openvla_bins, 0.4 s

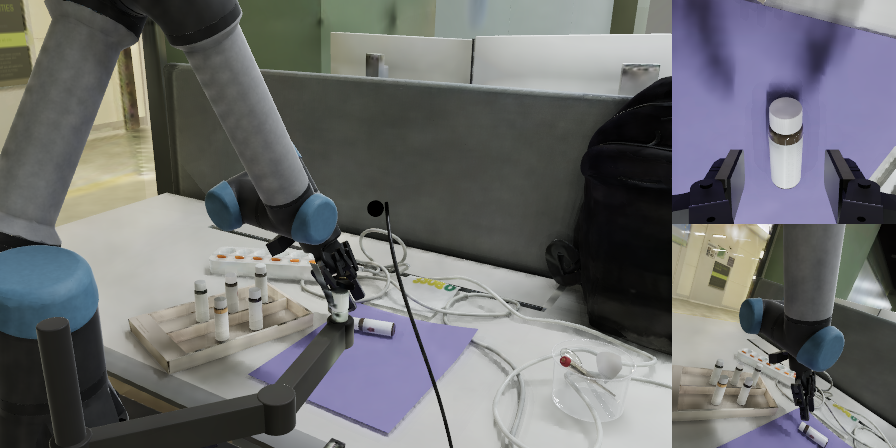R 28 129 1144, 47 87 13, 34 -31 89, 42. Camera 566, 0 -94 -33

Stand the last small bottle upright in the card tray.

137 145 131 128 128 128 127
